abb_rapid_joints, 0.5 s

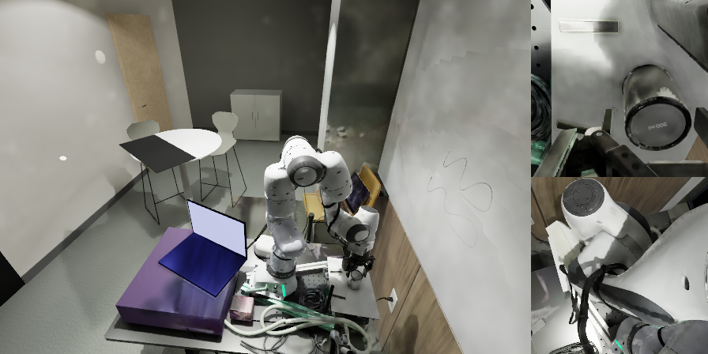R joints 25 -7 -17 -165 -27 152 112, 335 42 117, -1 -16 -99, 98 18 -4, 75. Camera 26 -770 1091, -11 85 -51, 99 13 0
MoveAbsJ [25.0,-7.3,-16.9,-164.5,-26.8,152.3,112.2], vmax, fine, tool0;
g_MoveTo 75.1;

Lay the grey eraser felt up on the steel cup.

MoveAbsJ [26.3,-20.8,-18.9,-163.7,-19.8,139.1,104.0], vmax, fine, tool0;
g_MoveTo 75.7;
